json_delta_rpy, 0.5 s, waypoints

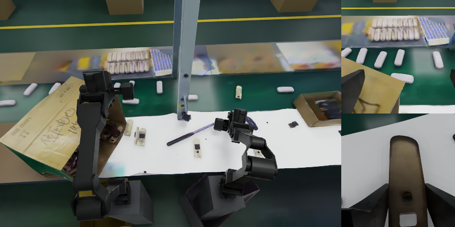R 324 -322 25, 62 -21 -76, -30 -95 2, 32. L 353 235 336, 86 1 -51, 1 -100 -1, 86. Camera -154 27 894, 55 -3 -84, -5 -100 0

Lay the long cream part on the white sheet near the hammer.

{"right": {"position": {"x": 0.6, "y": 0.6, "z": 1.4}, "rotation": {"roll": 0.0, "pitch": 0.0, "yaw": 0.1}, "grip": 0.67}, "left": {"position": {"x": -0.1, "y": -0.3, "z": 0.2}}}
